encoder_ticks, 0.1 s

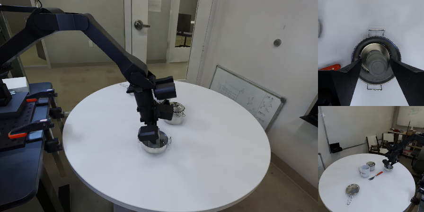R joints -21 148 104 -32 0 0, 488 -190 53, 24 -9 -97, -37 -93 0, 55. Camera 313 -634 465, 33 79 -51, 94 -34 7
1806,3727,3234,1686,2046,2053,55

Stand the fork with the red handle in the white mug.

1806,3727,3234,1687,2046,2053,52
